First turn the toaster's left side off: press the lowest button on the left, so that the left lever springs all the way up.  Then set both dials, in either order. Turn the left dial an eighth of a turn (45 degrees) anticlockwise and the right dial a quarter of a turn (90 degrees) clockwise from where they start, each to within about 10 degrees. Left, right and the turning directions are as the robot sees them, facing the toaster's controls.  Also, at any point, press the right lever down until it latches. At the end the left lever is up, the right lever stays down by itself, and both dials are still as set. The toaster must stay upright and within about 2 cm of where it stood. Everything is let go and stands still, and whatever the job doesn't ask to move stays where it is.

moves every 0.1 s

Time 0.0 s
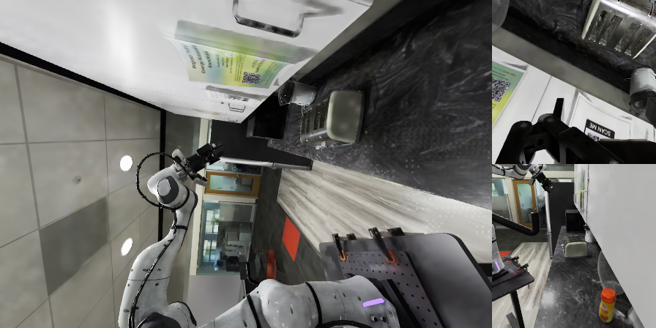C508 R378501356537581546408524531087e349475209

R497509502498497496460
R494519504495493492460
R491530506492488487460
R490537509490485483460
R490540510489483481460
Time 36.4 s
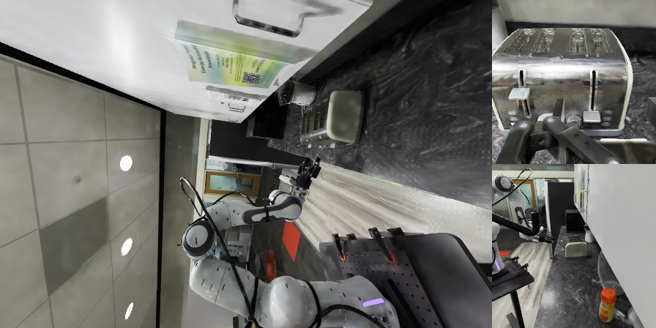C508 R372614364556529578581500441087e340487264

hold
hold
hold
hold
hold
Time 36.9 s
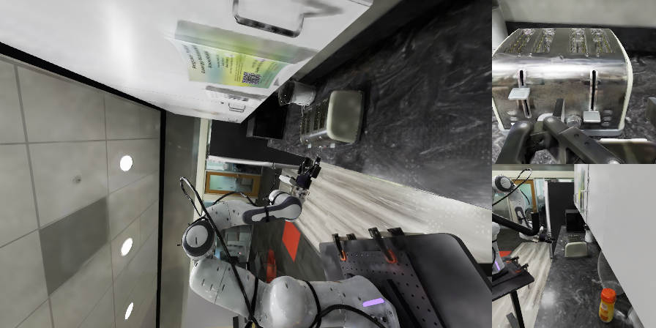C508 R372614364556529578581500441087e340487264

done
